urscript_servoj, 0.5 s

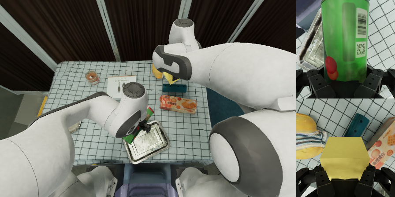R joints 11 12 0 -119 0 130 29, 565 -136 185, 0 0 -100, -89 -46 1, 57. L joints -36 -20 0 -160 -3 134 135, 270 46 155, -11 4 -99, 56 83 -3, 53. Camera 117 -14 841, 41 1 -91, 1 -100 -1
servoj([0.1949, 0.2041, 0.0064, -2.0743, -0.0037, 2.2708, 0.5142]) # right
rq_move(83) # right
servoj([-0.6301, -0.3477, 0.0079, -2.7924, -0.0473, 2.3301, 2.3638]) # left
rq_move(97) # left

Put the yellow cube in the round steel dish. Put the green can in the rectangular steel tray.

servoj([0.1949, 0.2041, 0.0064, -2.0753, -0.0037, 2.2741, 0.5142]) # right
rq_move(204) # right
servoj([-0.7974, -0.4014, -0.0075, -2.8346, 0.0134, 2.3126, 2.4611]) # left
rq_move(214) # left
